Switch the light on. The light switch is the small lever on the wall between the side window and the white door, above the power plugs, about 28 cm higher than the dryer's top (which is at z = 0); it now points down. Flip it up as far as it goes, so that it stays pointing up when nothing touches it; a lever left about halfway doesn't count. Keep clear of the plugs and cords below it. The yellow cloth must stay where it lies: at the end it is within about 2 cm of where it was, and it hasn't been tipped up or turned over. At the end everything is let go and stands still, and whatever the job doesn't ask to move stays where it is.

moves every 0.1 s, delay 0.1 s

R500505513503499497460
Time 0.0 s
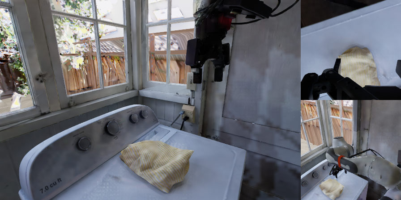C517 R538522348501599488417494444089e606453257

R500509527507498494460
R500514541510497491460
R498517548512496488460
R498517552512496487460
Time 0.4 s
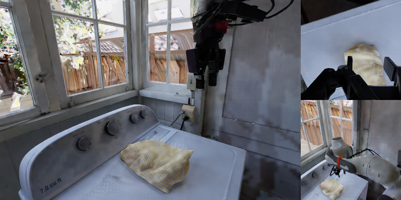C517 R538525354506600494418502443052e604452259

R497511540509498490460
R497509541509498491466
R498507544511498491482
R499508550513498489492
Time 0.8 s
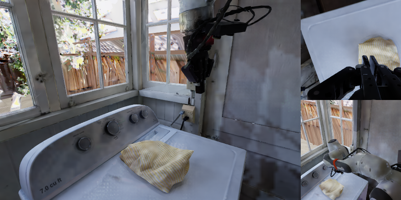C517 R538530365516599504422515440005e599450266

R498506539510499492500
R497507540510499491500
R497508544511498491500
R498509550513498489500
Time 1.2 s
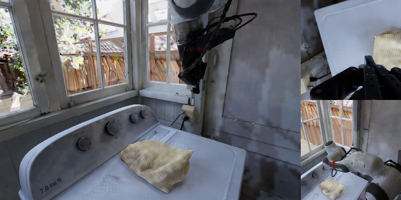C517 R539533376525596514425528440000e595450272

R497507539510499492500
R497508540510499492500
R498507544511498491500
R499508550513497490500
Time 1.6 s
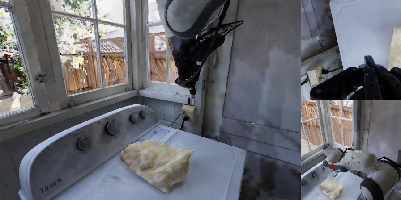C517 R539537387533591524430541441000e591450279

R497506539510498493500
R497508541510498492500
R498508545511498491500
R498508551513498490500
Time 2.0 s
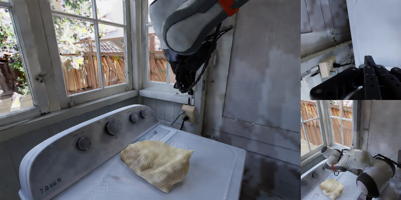C517 R540540398541585534437553443000e587451286

R496507540510498493500
R496508541510498493500
R498507545511497492500
R499507550513497491500
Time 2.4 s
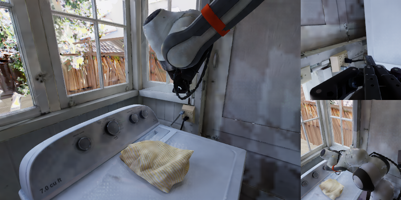C517 R541543410547577543444564447000e583452294

R498506540510498494500
R498508542510498494500
R499507546512497493500
R501507551514497491500
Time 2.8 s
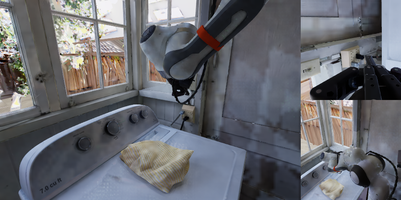C517 R542546420552568551452573452000e580455302

R500507541510498494500
R500508542510498493500
R501506546511497492500
R503505551514497491500
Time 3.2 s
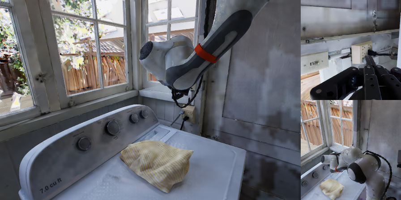C517 R543549432556558559460581458000e577459310

R502504540511498493500
R502506540511498492500
R502504543512498491500
R503502548514497490500
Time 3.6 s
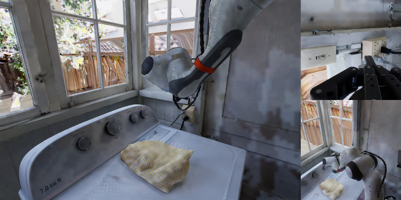C517 R546553443558547567469588464000e574464317

R502501538511499492500
R502502538511499492500
R502500536511499492500
R502498535511498493500
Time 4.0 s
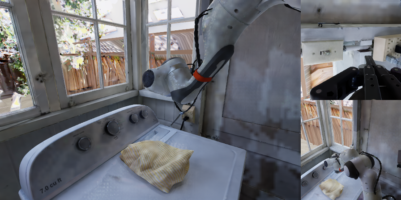C517 R548555454559536572477593472000e571469324

R501498528509499494500
R501497524509499495500
R500495521508499496500
R500494519508499496500
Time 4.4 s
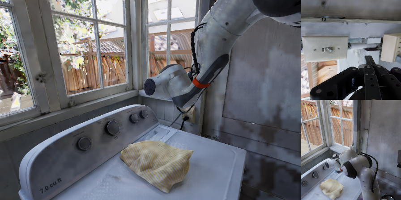C517 R550557461560529575483596477000e569474329

R500493517507499496500
R500493516507499496500
R499494512506500497500
R499494512506500498500
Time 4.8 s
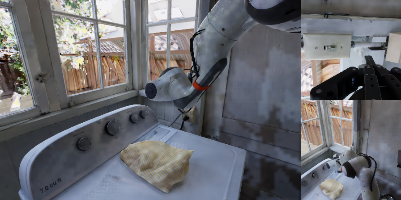C517 R550557465560524576486597480000e568477331

R499494512506500498500
R499494513507499497500
R499494511506499498500
R499494508505500498500
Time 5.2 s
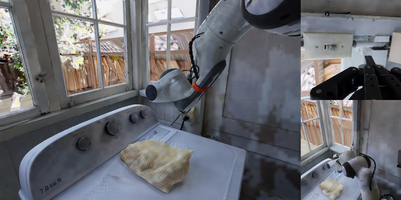C517 R551557467560522577488598482000e568478332

R498493506504500499500
R497492505504500499500
R497492504504500499500
R497492504504500499500
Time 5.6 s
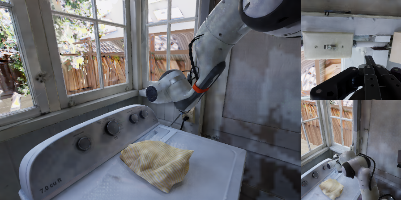C517 R551557468560521577488598483000e568479332

R498494503503500499500
R498497503
R500499502
hold
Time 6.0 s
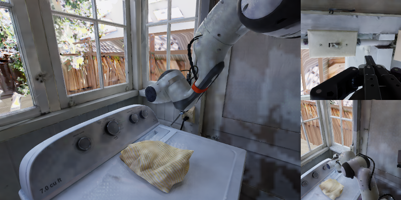C517 R550556469560518578489598485000e567479332

hold
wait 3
R506498508
R513496516
R519496524
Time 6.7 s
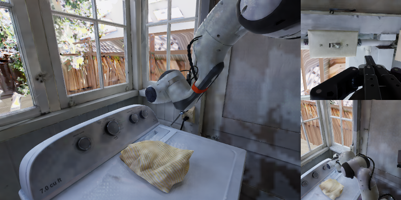C517 R551555470560517578490598486000e567480333

R522497529
R520500529
R517502527
R512503523497498500500
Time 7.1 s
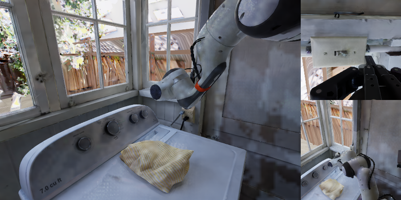C517 R558553476561516577489599489000e568481335

R509503520497498499500
R508501519497498499500
R508500518497498499500
R507498517497498499500
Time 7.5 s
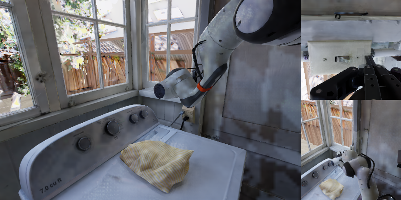C517 R562553481561516577489599489000e570483337

R507497515496498499500
R505495512496498500500
R503493510496498500500
R502491507496498500500
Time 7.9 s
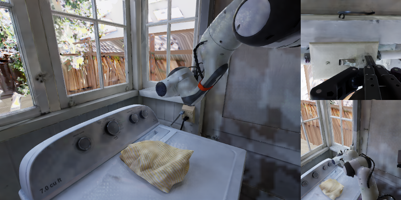C517 R564551484561515578489599489000e570484338

R501490505496498500500
R501490503496498500500
R502488502496498500500
R503485501496499500500
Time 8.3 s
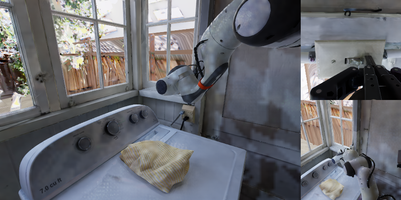C517 R563549486561515578489599489000e571484339

R503481500496499500500
R503477500496499500500
R504474500497499500500
R504472499497500500500
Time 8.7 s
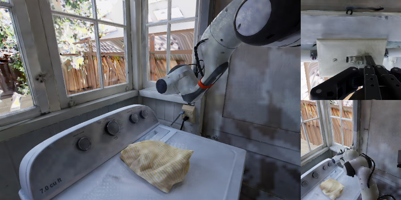C517 R563548486560515578489599489000e571484338

R505474498496500500500
R504476496496500500500
R503474495497500500500
R501472491
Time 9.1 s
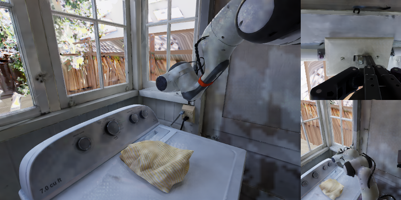C517 R563546486560516579489599488000e571483338

R498471488
R494471482
R490472476
R487474471498501498540
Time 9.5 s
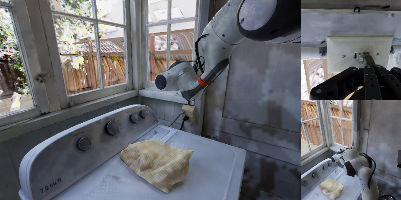C517 R561544485559517579488599488000e571482336

R488480468497501498540
R489491468496501499540
R495500473495501500540
R498503476495501500540
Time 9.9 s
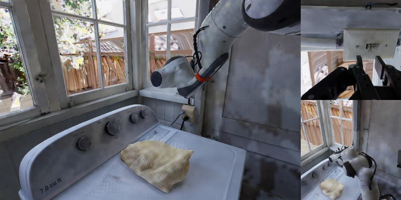C517 R555538480559514580490599490034e570478333

R499504478495502501540
R499503478496502501535
R498502478496502501522
R498502478496502502509
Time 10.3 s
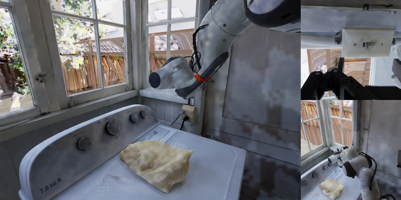C517 R554538477559514580491599489084e569477331

R498502478496502502500
R499502478496502502500
R501501481496502502500
R502501483496502502500
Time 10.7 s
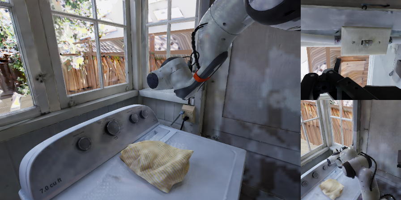C517 R552539475559514580492599489088e569476330

R504501485497502502500
R504502486497502502500
R504502486497502502500
R504502487497502502500
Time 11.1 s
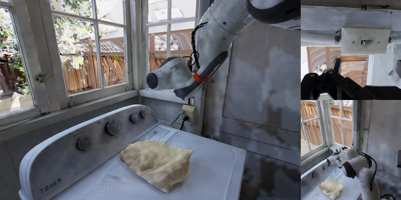C517 R551539474559514579491599488088e569475330

R503500488497501502500
R503499492
R502499495
R502500499
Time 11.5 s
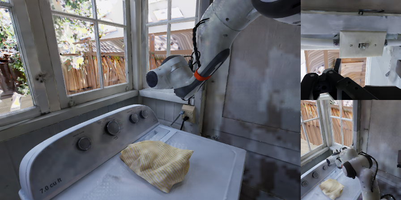C517 R552539470560517578489599487088e570473328

R501502502
R500503503
R499503504
R499502504
